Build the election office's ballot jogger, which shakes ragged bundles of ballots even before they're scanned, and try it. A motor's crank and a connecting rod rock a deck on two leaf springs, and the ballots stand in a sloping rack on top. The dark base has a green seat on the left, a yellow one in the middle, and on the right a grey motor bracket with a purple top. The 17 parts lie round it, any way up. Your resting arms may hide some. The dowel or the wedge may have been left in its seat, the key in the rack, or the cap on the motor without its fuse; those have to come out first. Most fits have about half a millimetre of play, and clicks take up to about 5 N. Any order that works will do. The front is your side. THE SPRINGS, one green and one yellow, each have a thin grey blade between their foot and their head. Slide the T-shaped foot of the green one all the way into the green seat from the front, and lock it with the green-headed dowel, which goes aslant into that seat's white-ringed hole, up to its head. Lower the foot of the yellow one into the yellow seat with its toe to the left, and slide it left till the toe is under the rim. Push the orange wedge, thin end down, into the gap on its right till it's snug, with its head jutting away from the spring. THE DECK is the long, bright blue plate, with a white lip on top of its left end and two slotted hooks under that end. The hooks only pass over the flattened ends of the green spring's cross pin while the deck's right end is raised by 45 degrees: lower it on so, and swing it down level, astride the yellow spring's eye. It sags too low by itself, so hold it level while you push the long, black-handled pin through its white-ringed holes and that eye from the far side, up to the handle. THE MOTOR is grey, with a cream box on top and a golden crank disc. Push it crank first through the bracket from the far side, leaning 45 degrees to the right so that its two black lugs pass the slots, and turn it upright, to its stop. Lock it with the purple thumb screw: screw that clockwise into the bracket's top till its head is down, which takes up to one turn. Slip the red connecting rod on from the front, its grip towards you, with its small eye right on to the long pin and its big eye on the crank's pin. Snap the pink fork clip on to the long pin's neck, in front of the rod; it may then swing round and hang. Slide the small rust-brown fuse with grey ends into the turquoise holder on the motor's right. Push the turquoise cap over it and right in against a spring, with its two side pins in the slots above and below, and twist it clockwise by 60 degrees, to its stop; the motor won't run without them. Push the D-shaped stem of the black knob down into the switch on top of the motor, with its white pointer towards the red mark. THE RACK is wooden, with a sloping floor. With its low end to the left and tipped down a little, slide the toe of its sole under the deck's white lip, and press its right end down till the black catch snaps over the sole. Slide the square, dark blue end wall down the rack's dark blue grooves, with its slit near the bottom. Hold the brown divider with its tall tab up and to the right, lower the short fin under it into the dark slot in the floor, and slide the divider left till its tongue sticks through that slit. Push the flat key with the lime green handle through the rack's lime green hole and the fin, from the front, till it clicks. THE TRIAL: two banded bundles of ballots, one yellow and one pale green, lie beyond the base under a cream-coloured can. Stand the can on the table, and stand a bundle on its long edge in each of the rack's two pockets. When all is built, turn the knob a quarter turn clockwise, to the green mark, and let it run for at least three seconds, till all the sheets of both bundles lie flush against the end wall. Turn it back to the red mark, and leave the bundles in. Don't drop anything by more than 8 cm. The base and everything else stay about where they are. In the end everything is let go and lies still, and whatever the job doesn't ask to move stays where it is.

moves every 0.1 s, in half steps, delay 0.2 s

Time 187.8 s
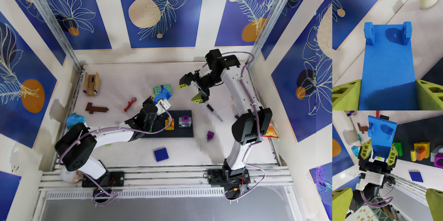C560 R515673369427568493567570475089 L486698377527539588567558454060

R463510504469506501500 L526410473524506483490
R459510507471506501500 L519414478520504481490
R458512509473506501500 L519416478518504480490
R463516504478504500500 L514418485518502480490
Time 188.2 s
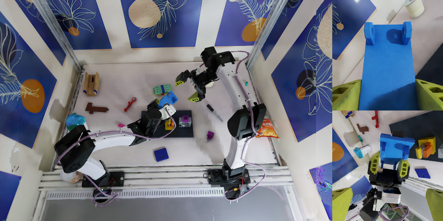C560 R511672371427568489566566465089 L492696371533536587562562451060

R469518501482502500500 L505420494518500482490
R471518500486500502500 L498422499518498482490
R470518503488500501500 L498422499516498481490
R471520506488500501500 L498422499517498479490
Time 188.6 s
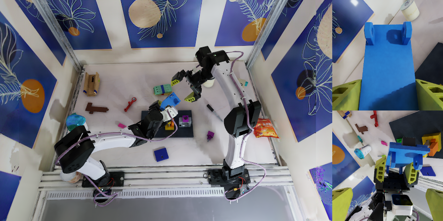C560 R507674372427567486566563460089 L494695368535535587560562450060

R471522504490498502500 L498422499517498479490
R473522501491496500500 L500430500516498481490
R477520502493496501500 L500452500510498487490
R480520504493498501500 L503480499505500494490
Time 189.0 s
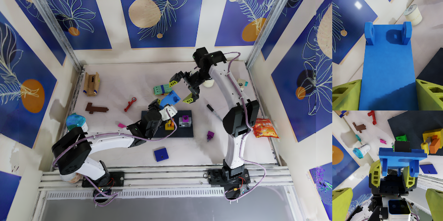C560 R505675371428567484567561458089 L494690368536530588564561453060

R483518507495498502500 L503496499
R485518508495498502500
R483518507495498502500
R483518507495498502500
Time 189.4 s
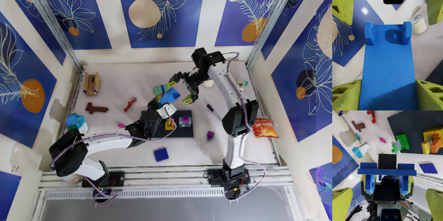C560 R505675370428567483567561458089 L494685368537525590567560456060

R486514507
R488504506
R494496504
R496492503
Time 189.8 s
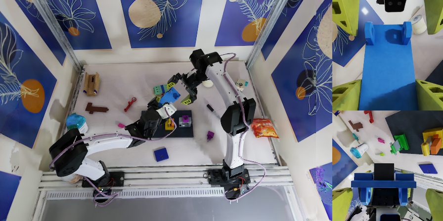C560 R503678371429567480568559457089 L494685368537525590567560456060

R497494501
R499496502
hold
hold
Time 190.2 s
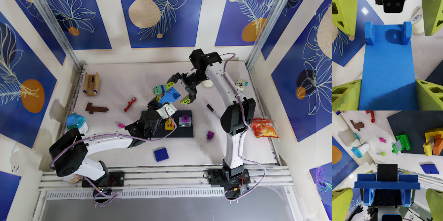C560 R503678371428566480567560457089 L494685368537525590567560456060

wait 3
R497502501
R492504503500502500500
R484510501
R476518500
R474526494
R477530491
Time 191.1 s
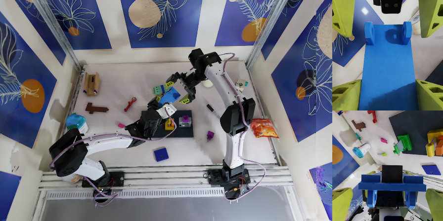C560 R501677372427566481567562458089 L494685368537525590567560456060

R484524492
R490516493
R493512492
R494510488501502498500
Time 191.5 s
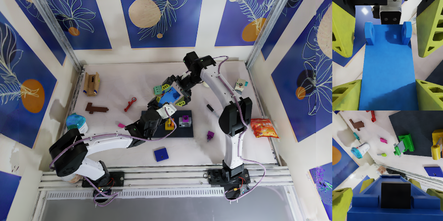C560 R497682371427566480567561457089 L494685368537525590567560456060

R497504488
R498500486501500498500
R502498486
R505496485
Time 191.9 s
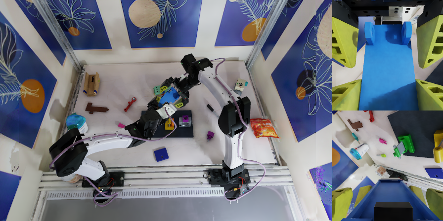C560 R495684370428566479567560456089 L494685368537525590567560456060

R506496487
R508496488
R508492488
R508492488
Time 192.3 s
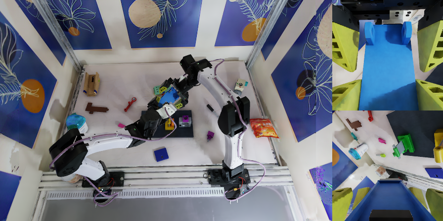C560 R494685370428566478567559456089 L494685368537525590567560456060

R508492488
R507490490
R505486494
R504490497
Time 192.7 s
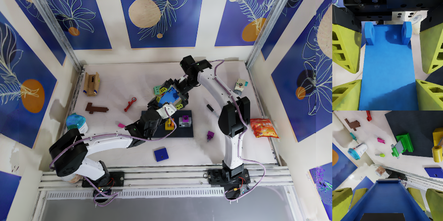C560 R494686369428566478567559455089 L494685368537525590567560456060

hold
R504506502
R503508504
R501506503
